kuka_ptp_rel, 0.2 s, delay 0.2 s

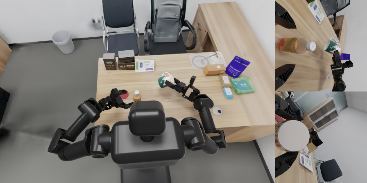R joints 6 -37 -9 -113 -66 33 33, 485 -213 164, 66 75 0, 64 -56 -53, 84. L joints 4 58 -3 -146 51 45 -19, 355 69 159, 39 -81 -44, -90 -43 0, 94. Camera -164 41 1175, 48 -2 -87, -7 -100 -2

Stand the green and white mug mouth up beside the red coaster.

R: PTP_REL {A1 -1.82, A2 4.15, A3 9.96, A4 0.23, A5 -9.52, A6 -9.91, A7 0.37}
R: GRIP(59.6)
L: GRIP(94.4)
